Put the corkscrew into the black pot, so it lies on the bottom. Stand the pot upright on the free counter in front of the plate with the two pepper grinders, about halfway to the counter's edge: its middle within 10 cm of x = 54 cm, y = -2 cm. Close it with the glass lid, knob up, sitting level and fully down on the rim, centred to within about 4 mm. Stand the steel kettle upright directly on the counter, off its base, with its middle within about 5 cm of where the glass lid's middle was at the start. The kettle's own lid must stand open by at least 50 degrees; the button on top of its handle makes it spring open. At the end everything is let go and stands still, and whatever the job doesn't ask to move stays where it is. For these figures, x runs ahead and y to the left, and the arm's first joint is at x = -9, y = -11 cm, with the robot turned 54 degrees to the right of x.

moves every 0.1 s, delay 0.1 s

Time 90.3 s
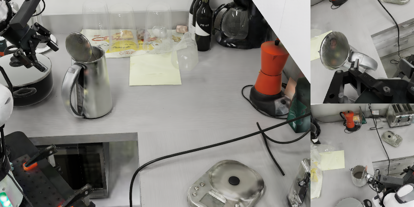C537 R426661511566575504478525406088e384544410

hold
hold
hold
hold
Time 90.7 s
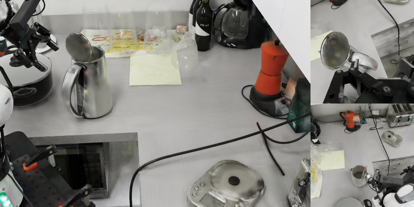C537 R426661511566575505478525406088e384544410

hold
hold
hold
hold
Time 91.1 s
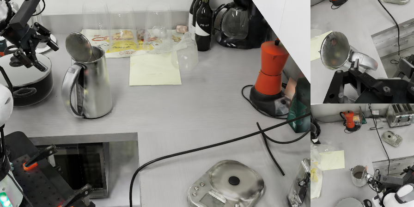C537 R426661511566575505478525406088e384544410

done
